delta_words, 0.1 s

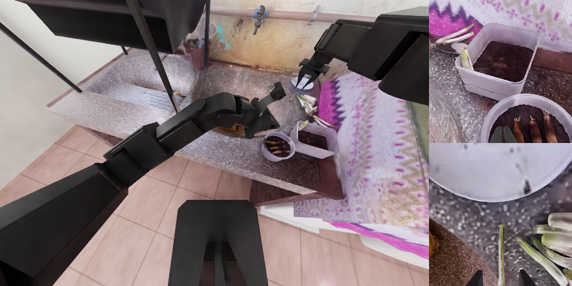R 398 346 504, -6 100 -5, 75 1 -66, 24. L 183 284 224, 93 38 -1, -1 0 -100, 1. Base. Camera 398, 0 87 50, 100 0 0

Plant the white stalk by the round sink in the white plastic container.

R down 13 away 3 tipaway 0 close 6 L right 0 tipaway 0 open 1 B500500500
